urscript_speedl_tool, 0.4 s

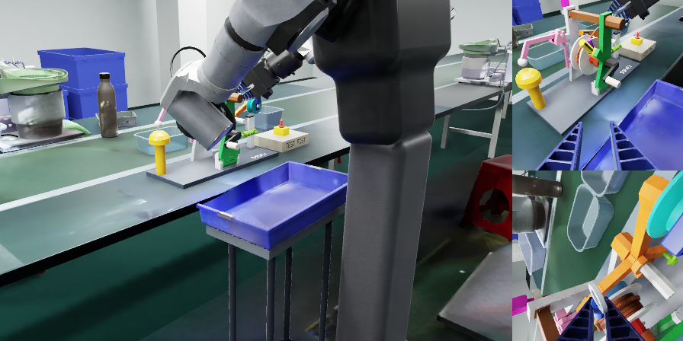R -65 275 1458, -76 60 27, 60 79 -7, 12. L -103 269 1084, 1 27 96, 100 0 -1, 29. Camera 473, 0 33 94, 100 -1 0

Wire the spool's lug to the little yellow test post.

speedl(in_tool([0.053, -0.001, -0.027, 0.02, -0.03, 0.06]), a=5) # right
rq_move(255) # right
speedl(in_tool([0.000, 0.000, 0.000, 0.00, 0.00, 0.00]), a=5) # left
rq_move(180) # left
